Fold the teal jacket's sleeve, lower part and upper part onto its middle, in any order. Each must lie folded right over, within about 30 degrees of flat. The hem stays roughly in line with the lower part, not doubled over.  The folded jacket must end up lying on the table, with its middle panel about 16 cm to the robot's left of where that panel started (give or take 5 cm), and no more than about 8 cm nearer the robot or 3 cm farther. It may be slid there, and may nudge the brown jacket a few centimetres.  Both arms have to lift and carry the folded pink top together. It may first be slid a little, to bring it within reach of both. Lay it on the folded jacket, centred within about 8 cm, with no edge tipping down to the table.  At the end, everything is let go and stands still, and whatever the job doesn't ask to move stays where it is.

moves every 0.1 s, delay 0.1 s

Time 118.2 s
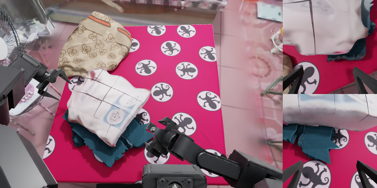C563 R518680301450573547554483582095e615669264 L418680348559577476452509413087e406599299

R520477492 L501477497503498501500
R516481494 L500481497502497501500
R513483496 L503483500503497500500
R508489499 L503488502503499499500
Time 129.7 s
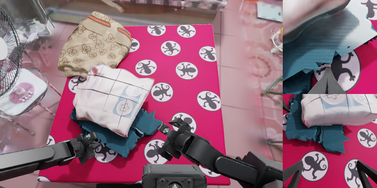C563 R525673298450572548555484582095e621665262 L461703294560573533549498413000e382611261

L509490516504500499500e501504501
L509490516503499499500e501504501
L511492515503499498500
L511494510
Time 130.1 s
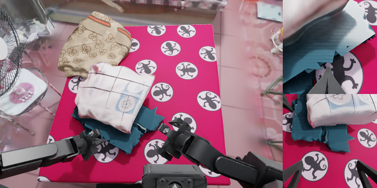C563 R525673298450572548555484582095e621665262 L463702297560573534550500413000e382613262

L511494510
L509494510
L507494509
L504494508
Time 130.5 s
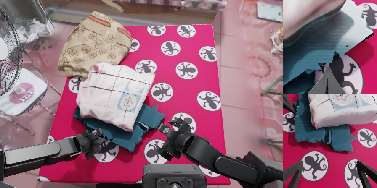C563 R525673298450572548555484582095e621665262 L466702298560572534549499413000e383614264

L503494508
L503494508
L503495506
L502497504
